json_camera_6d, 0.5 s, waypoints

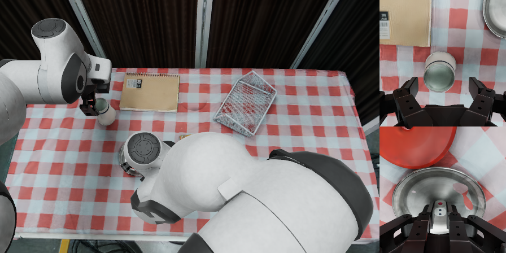R -162 99 902, -20 17 97, -76 59 -26, 16. L -294 -79 879, 0 39 92, 0 92 -39, 70. Camera 896, 0 -40 -92
{"right": {"position": [-0.162, 0.099, 0.902], "rotation": [0.613, 0.790, -0.009, -0.764, 0.591, -0.258], "gripper": 0.016}, "left": {"position": [-0.294, -0.079, 0.879], "rotation": [1.000, -0.003, 0.004, 0.005, 0.921, -0.390], "gripper": 0.070}}

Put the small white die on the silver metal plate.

{"right": {"position": [-0.163, 0.099, 0.901], "rotation": [0.611, 0.792, -0.004, -0.765, 0.588, -0.263], "gripper": 0.040}, "left": {"position": [-0.294, -0.079, 0.880], "rotation": [1.000, -0.003, 0.005, 0.005, 0.921, -0.390], "gripper": 0.071}}
